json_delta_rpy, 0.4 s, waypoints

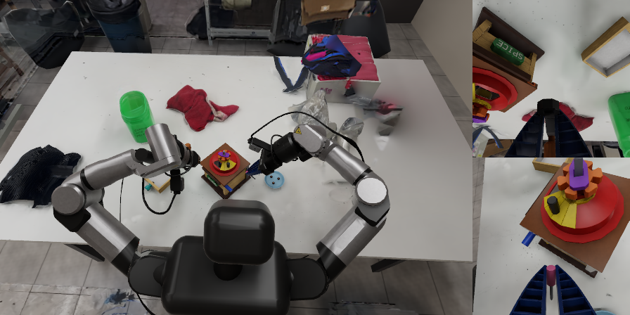R 394 -55 157, -8 68 -73, 96 -14 -24, 10. L 392 180 211, 41 -2 -91, -3 100 -4, 12. Camera -130 -32 1051, 55 3 -83, 5 -100 0

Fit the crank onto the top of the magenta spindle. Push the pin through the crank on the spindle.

{"right": {"position": {"x": 4.0, "y": 3.0, "z": 7.2}, "rotation": {"roll": 1.9, "pitch": 2.0, "yaw": -1.9}, "grip": 0.00}, "left": {"position": {"x": 13.2, "y": -21.5, "z": 8.7}, "rotation": {"roll": 0.1, "pitch": -0.4, "yaw": -0.2}, "grip": 0.00}}
